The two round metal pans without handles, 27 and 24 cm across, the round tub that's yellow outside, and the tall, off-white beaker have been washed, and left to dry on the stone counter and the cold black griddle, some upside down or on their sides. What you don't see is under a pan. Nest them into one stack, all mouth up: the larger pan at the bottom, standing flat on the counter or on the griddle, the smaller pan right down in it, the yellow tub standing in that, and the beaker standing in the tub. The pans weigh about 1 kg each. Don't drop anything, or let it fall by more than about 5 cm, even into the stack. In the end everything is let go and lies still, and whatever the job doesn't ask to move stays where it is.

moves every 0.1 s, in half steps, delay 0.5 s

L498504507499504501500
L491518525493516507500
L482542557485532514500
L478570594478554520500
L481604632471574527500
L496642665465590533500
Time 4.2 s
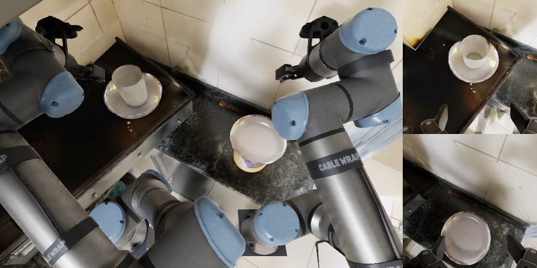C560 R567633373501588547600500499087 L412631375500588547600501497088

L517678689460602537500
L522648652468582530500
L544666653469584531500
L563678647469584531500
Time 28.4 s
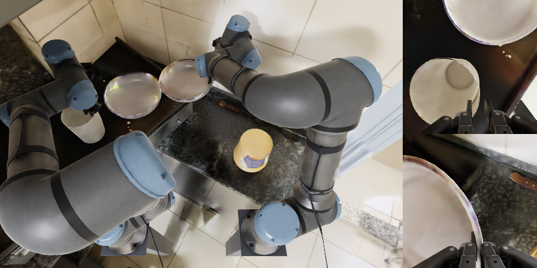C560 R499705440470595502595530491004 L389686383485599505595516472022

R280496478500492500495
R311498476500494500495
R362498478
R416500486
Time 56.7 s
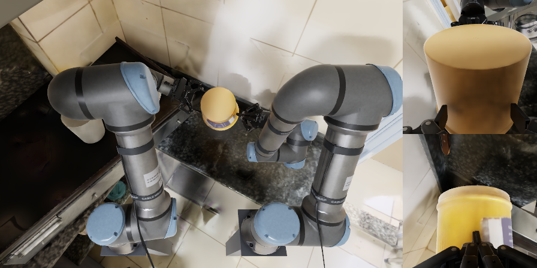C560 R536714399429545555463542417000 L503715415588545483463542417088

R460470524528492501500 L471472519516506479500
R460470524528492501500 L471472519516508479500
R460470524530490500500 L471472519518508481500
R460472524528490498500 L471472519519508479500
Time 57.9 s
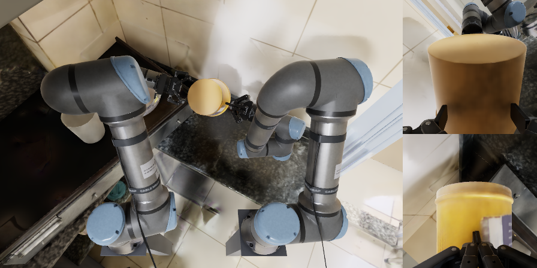C560 R524704408424526560470567432000 L491705423595526483470568433088

R490496504 L499496499
R492496500 L502498496
R493498498 L503498497
R493498498 L504498496
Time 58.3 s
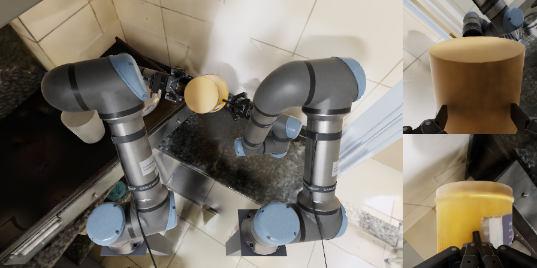C560 R521702410423521560472573438000 L489703425596521482472573438088

R493498498 L504498496
R493498498 L504498496
R494498500 L504498496
R494498500 L504498496
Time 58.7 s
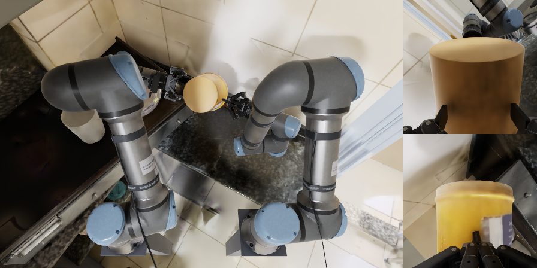C560 R521702410423521560473574439000 L488702425596521482472574439088

R494498500 L504498496
R494498500 L504498496
R494498500 L504498496
R494498500 L504498496
R492496500503498500500 L500496497500502497500
R490494501506496500500 L499494499502502496500
R484490507510496499500 L494490503506504492500
R478486509514494498500 L488488505509506489500
R471482513520492498500 L483482511513508488500
R467478517524490497500 L478478512516508485500
R464476520528488495500 L475474515520510484500
R462474521530488494500 L474474516522510482500
R462474521530488494500 L472472517523512481500
R461472523530488494500 L471472516523512481500
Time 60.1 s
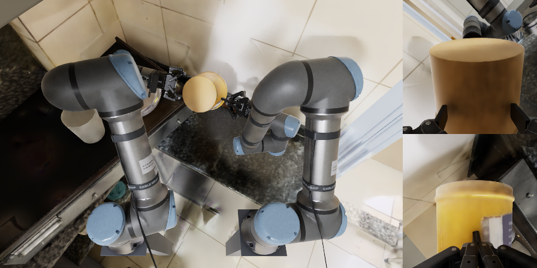C560 R519701411422519560474577442000 L487701426596518481474577442088

R460472521531486493500 L471472516525512480500
R460472521533486494500 L471472516525512480500
R460472521531486493500 L471472516526514481500
R460474521533486491500 L471472516526514481500
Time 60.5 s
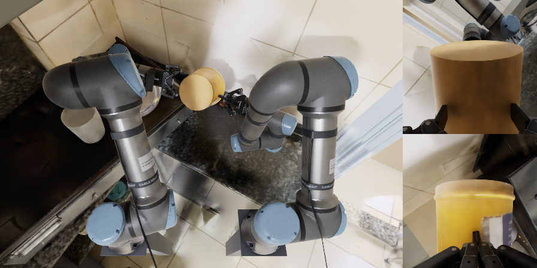C560 R516698414420514558478583450000 L484698429597514479477584450088

R460474521533486491500 L471472516526514481500
R460474521533486491500 L468474516526514481500
R460476521533486491500 L468474516526514481500
R457476521531486490500 L467476514528514483500
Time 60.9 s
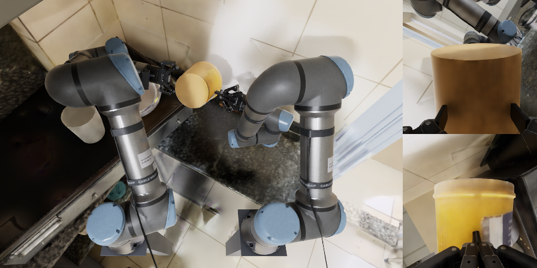C560 R512695416417509556482590460000 L480695431597509475482590461088

R457478521531486490500 L467476514528514483500
R455480520531484490500 L466478513528514483500
R454482518533484488500 L464480511529514484500
R454482518533484488500 L464482511527514485500
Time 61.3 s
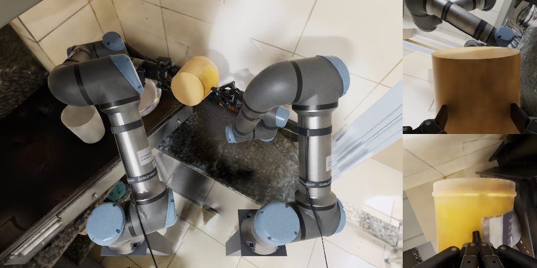C560 R508692419415505552488595471000 L476692434596504471487595472088

R453484517532486487500 L461482511527514485500
R453486517532486487500 L461484511527514485500
R453488514532486487500 L460486510529514484500
R451490512532488487500 L459488508530512485500
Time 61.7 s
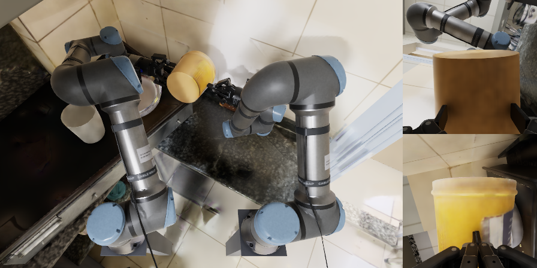C560 R503689421412502548493598484000 L471689436594502466493599485088

R451492512532488484500 L459488508530512485500
R449492512532488484500 L457490507530510485500
R449494512532490484500 L457492507533510486500
R450494511532490484500 L459492506532510487500
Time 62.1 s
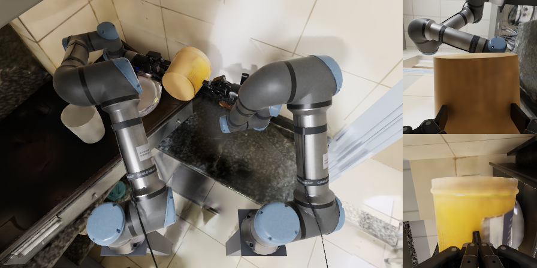C560 R498688423410501543499600497000 L466688438592501461498600497088

R461496509524492488500 L467494503524508488500
R463496507524492488500 L469496502523508489500
R464498506523492489500 L472496502522506491500
R467498506522492488500 L473496500522506491500
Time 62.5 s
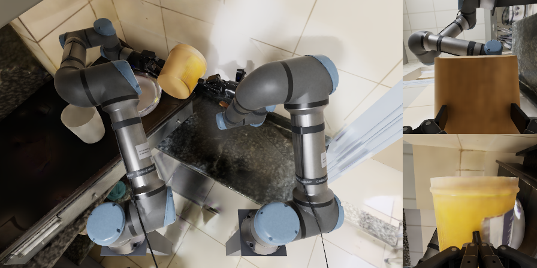C560 R493687425408501539505599510000 L461687439590501457504599510088

R467500506522492488500 L475498499520506492500
R469500505520492489500 L476498501520506492500
R469500505519492491500 L477498499517504492500
R472500505517494492500 L480498499517504492500
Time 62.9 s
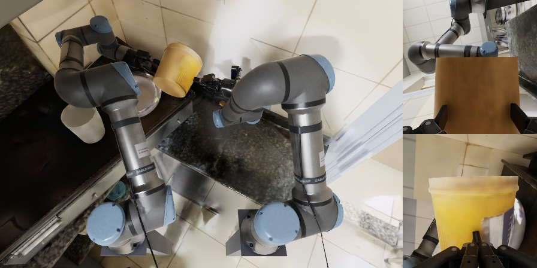C560 R489686426407502536510597521000 L457687440589502455509597522088

R473500503516494491500 L482498498516504493500
R476502503514494492500 L483500497514504495500
R477502502514494492500 L486500497513504493500
R479500503513494493500 L486500497512504495500
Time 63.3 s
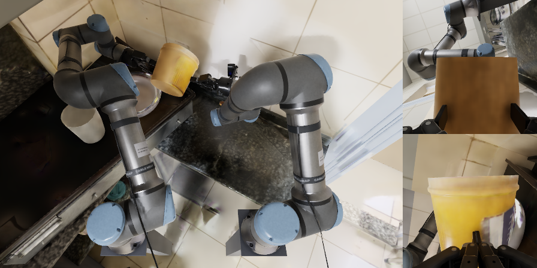C560 R486687427406503533514595530000 L453687440588504453512594530088

R480500502512496495500 L489498497510504496500
R480500502510496493500 L489498497510502496500
R483500502509496495500 L492498497507502496500
R484500501507496496500 L493498498507502496500
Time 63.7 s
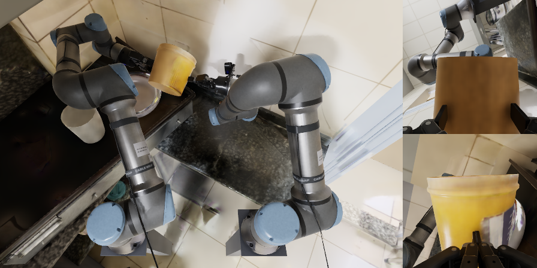C560 R483687427405505531516592536000 L450687440588505452515592537088

R486498502507498496500 L494498497506502497500
R486498502507498496500 L494498497506502497500
R486498502507498496500 L494498497506502497500
R486498502507498496500 L494498497506502497500
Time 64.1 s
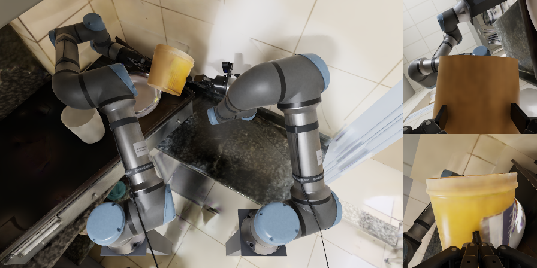C560 R481687427405506530518590540000 L449687441588506452517590541088

R487498504507498496500 L494498497506502497500
R489498502506498497500 L496498496506502497500
R489498502506498497500 L496498496506502497500
R489498502506498497500 L496498496506502497500
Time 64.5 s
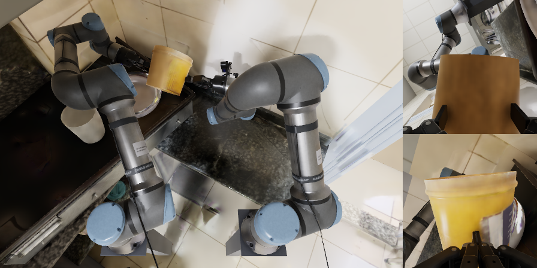C560 R480687427405506529519588543000 L448687441587506452518588544088

R487498501506498497500 L494498497506502497500
R486498502507496496500 L494498497506502497500
R487498501506498497500 L497496497
R490498501 L497496497
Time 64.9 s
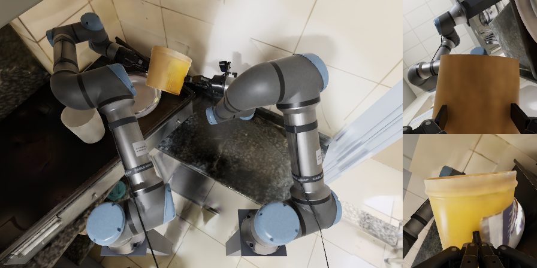C560 R479688427404507529520587545000 L447688441587507452519587546088

R493496501 L500498497
R493496501 L502498496
R494496503 L503498497
R494496503 L503496497
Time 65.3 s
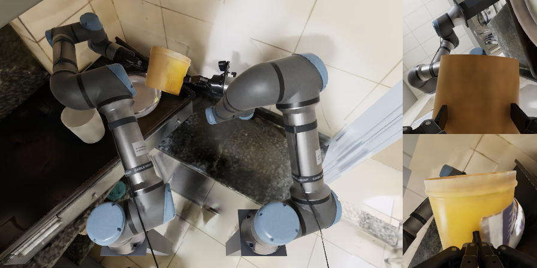C560 R479688428404508528521585548000 L446688441587508452519585548088

R496496501 L503496497
R496496501 L504496496
R496496501 L504496496
R496496501 L504496496
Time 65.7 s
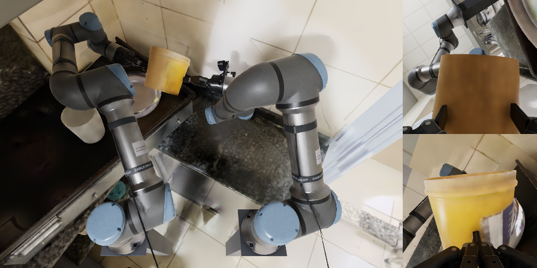C560 R478688428404508528521585548000 L445688441587508452520585549088

R496496501 L504496496
R496496501 L504496496
R496496501 L504496496
R496496501 L504496496
R493496501503498497500 L500498497501502499500
R490498501506496497500 L497498497504502499500
R483498502512494492500 L489500497511504498500
R476500503516494491500 L482500498517504495500
R467502506523492487500 L473502498524504494500
R462502506528490483500 L465504497529504493500
R457502507532488481500 L460506499534504493500
R454502507533486480500 L458504499537504493500
R453502508533486480500 L458502499538504494500
R453502508535486479500 L456504497538504494500
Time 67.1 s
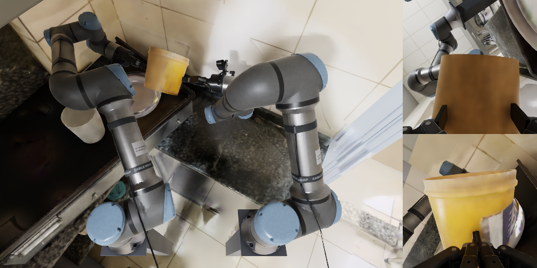C560 R477688428404509526522582553000 L443688441587510451521582554088

R453502508535486479500 L456504497538502494500
R453502508535486479500 L456504497538502494500
R453502508533486480500 L456504497538500494500
R453502508533486480500 L456504497538500497500
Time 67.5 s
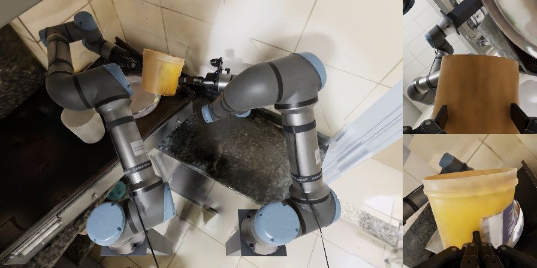C560 R472689429404514523526573564000 L438690441586514452524573564088

R453502508533486480500 L456504497538500497500
R453502508533486480500 L456502497537500498500
R453500508533486480500 L456502497537498498500
R453500508532486481500 L456504497535498500500
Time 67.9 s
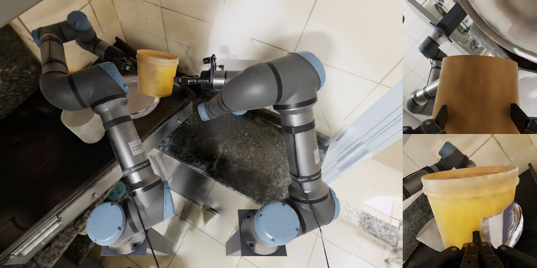C560 R467690429404520520528561574000 L433691441586520454526561575088

R452500510530486480500 L456504497535498500500
R452500510530486480500 L456504497534496501500
R452500510529486481500 L456504497534496501500
R453500508529486481500 L456504497532496503500
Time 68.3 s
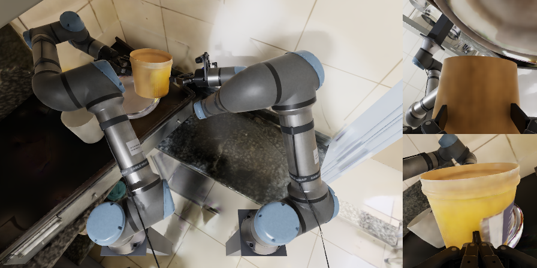C560 R462691430405526517528548583000 L427692441587526458526548584088

R453500508528486483500 L458504496531494504500
R454500510528486483500 L458504496531494504500
R453500511525486482500 L458504496530494505500
R453500511525486482500 L458504496528494507500
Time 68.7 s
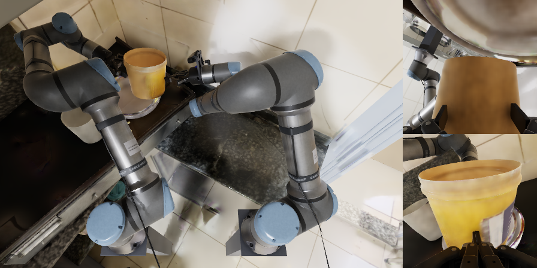C560 R457692432406532516527535590000 L421693441587532463525535590088

R452500510523486484500 L456504497525492507500
R452498510522486485500 L458504496524492508500
R452498510520486484500 L458504496524492508500
R453498508519488485500 L458504496521492508500
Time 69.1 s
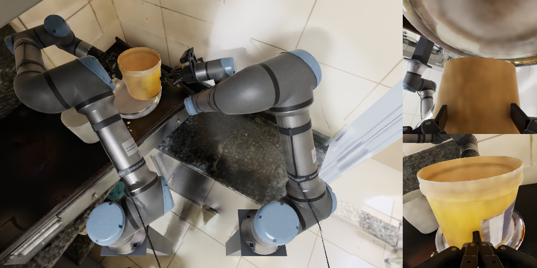C560 R452693433408537514524523594000 L416694441587538470522523595088

R463496507515490489500 L469502496517492506500
R463496507513490491500 L470502495514492506500
R466496507512490492500 L472502496511492506500
R467496506509492492500 L475502496508494506500
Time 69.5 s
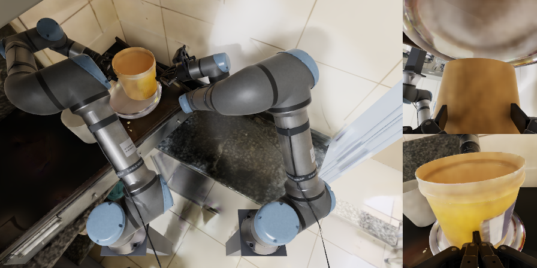C560 R446694434410542513520513597000 L410695441587544478519513597088

R467496506509492492500 L475502496508494506500
R469498505507492493500 L477502496507494507500
R469498505507492493500 L477500496505494506500
R472496505506492495500 L480500496505494506500
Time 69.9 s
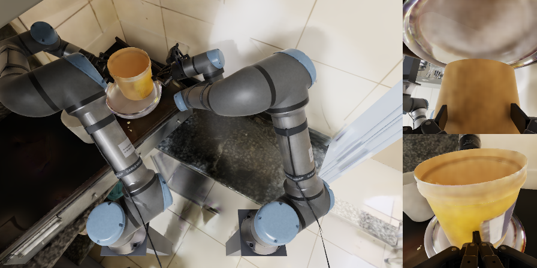C560 R442695435412546512516507598000 L406696440586548484515506599088

R473498503504492493500 L483500497504494504500
R476500503503494494500 L486502497504496504500
R477502502503494494500 L487502495503496503500
R479502501502494496500 L489502497503496503500
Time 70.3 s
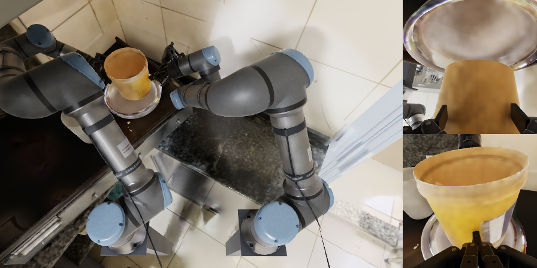C560 R439695436414549510514503599000 L402696440585551488512503599088

R480502502502496496500 L490502495
R482500501 L492502497501496504500
R484500501503496497500 L494500497
R486500500 L497502497
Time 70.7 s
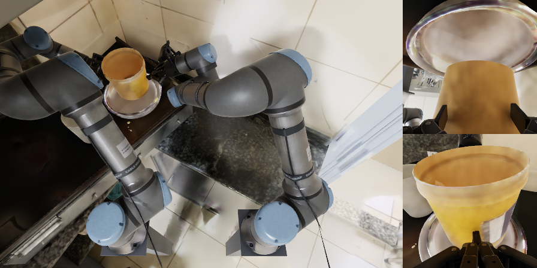C560 R437695437415551509511501599000 L400697440584553491510501599088

R486500500 L497502497
R487502498 L497502497
R487502498501496499500 L499504496500498500500
R489502500 L499504496
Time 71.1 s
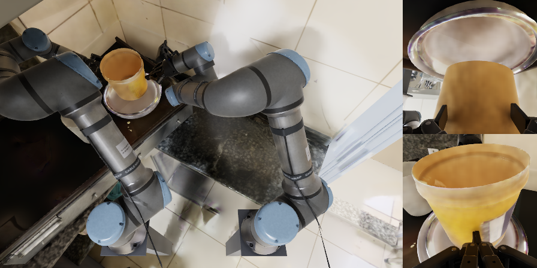C560 R435696437416553508510501599000 L398697440583555493508500600088

R489502500 L499504496501498501500
R489502500 L500504497
R489502500 L500502497
R490502498 L500504497
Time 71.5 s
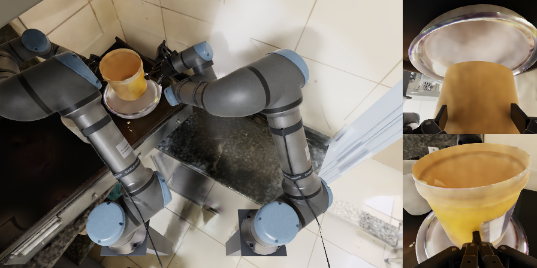C560 R435697438416553508509500600000 L397698440583556493508500600088

R490502498 L500504497
R490502498 L500504497
R490502498 L501504499
R490500498 L503502497
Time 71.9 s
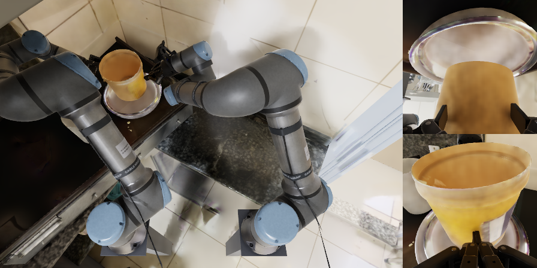C560 R434698438416554507508500600000 L397699440583556494507500600088

R493498498 L503502497
R493496498 L503502497
R493496498 L503502497
R493494498 L503502497
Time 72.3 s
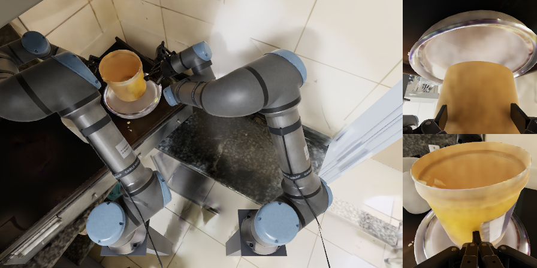C560 R434698438416554507508500600000 L396699440582556495507499600088

R493494498 L503502497
R493494498 L504502496
R493494498 L504500496
R493494498 L506500497
R494496497 L506500497
R494496497 L506500497
R494496497 L506500497
R494494497 L506500497
R494504497500498500500 L506508497497500500500
R494514497497498500500 L506518497
R494524497 L506528497494500500500
R494532497494498500500 L506536497493500501500
R494534497 L507540496492500500500
R496532498 L507540496493500498500
R496530498496498501500 L507536496493500498500
